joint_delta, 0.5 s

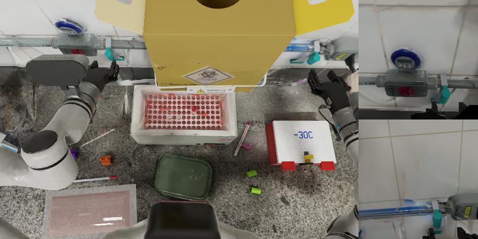R joints 8 89 -50 -129 -129 -83 192, 442 -380 298, 92 -1 -38, -3 -100 -3, 45. L joints -69 -40 121 128 119 81 -267, 456 207 316, 82 1 -57, 2 -100 1, 43. Camera 149 5 845, 29 0 -96, 1 -100 0

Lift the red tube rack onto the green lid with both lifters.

R526514474505452503513499 L459468522484512544478501
